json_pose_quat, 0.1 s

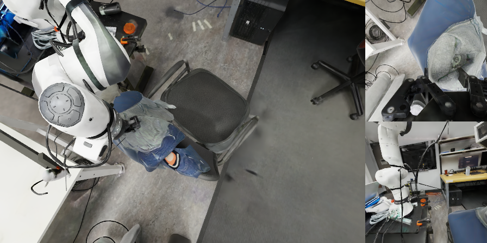R 461 -348 297, -2 1 -100, 71 70 -1, 59. Camera 680 -360 930, -8 19 -98, 93 38 -1
{"arm": {"position": [0.461, -0.348, 0.297], "rotation": [0.013, -0.386, -0.923, -0.001], "gripper": 0.059}}

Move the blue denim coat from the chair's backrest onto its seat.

{"arm": {"position": [0.460, -0.348, 0.281], "rotation": [0.001, -0.381, -0.925, -0.001], "gripper": 0.060}}
